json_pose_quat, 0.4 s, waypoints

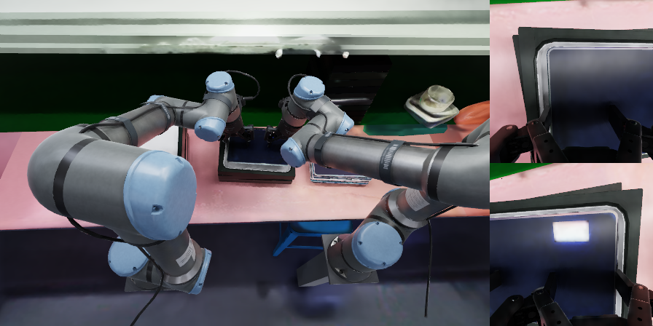R 393 -114 113, 1 16 -99, -10 -98 -16, 71. L 409 40 111, -2 -16 -99, -10 -98 17, 71. Camera -135 44 943, 48 -3 -87, -3 -100 2
{"right": {"position": [0.393, -0.114, 0.113], "rotation": [0.081, -0.995, 0.053, -0.002], "gripper": 0.071}, "left": {"position": [0.409, 0.040, 0.111], "rotation": [0.083, 0.995, -0.050, -0.008], "gripper": 0.071}}

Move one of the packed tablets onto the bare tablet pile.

{"right": {"position": [0.393, -0.126, 0.125], "rotation": [0.087, -0.995, 0.051, -0.004], "gripper": 0.070}, "left": {"position": [0.408, 0.021, 0.122], "rotation": [0.087, 0.995, -0.050, -0.006], "gripper": 0.070}}
